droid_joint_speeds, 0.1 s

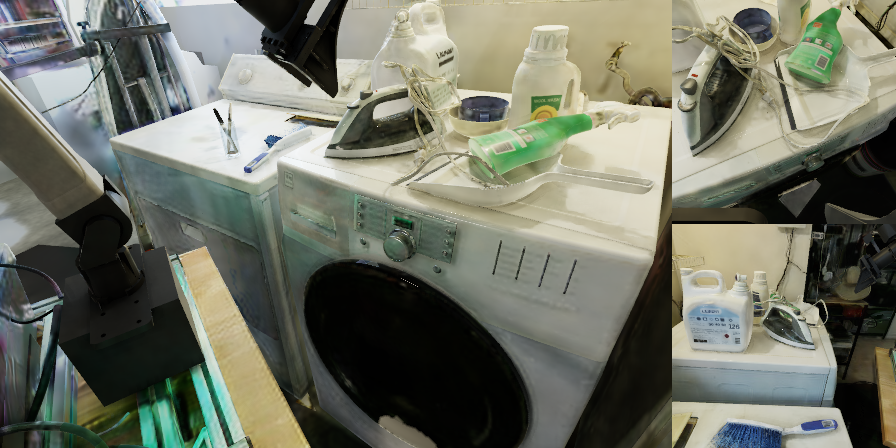R joints 1 74 71 -41 -1 1, 338 8 209, 72 2 -69, 2 -100 -1, 74. Camera 105 -502 338, 36 75 -55, 88 -47 -8

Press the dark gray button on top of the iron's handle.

[0.18, 0.24, 0.16, 0.03, 0.08, 0.07, 0.53]
